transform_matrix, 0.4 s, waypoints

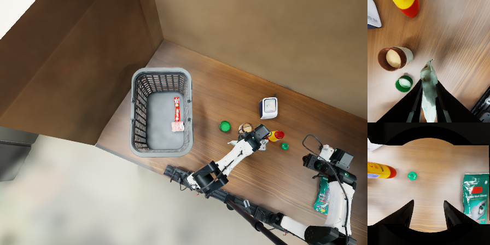R 356 -274 164, 29 -2 -96, 4 -100 3, 62. L 304 59 128, 11 -19 -98, -94 -34 -4, 22. Camera 92 328 1199, 17 7 -98, 41 -91 0
right matrix: 0.956 0.041 0.289 0.356 0.048 -0.999 -0.016 -0.274 0.288 0.030 -0.957 0.164; gripper: 0.062
left matrix: 0.325 -0.939 0.114 0.304 -0.921 -0.341 -0.188 0.059 0.215 -0.044 -0.976 0.128; gripper: 0.022

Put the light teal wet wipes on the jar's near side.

right matrix: 0.931 -0.028 0.364 0.337 -0.025 -1.000 -0.015 -0.288 0.365 0.005 -0.931 0.181
left matrix: 0.282 -0.958 0.045 0.293 -0.940 -0.285 -0.185 0.053 0.191 0.010 -0.982 0.084; gripper: 0.000
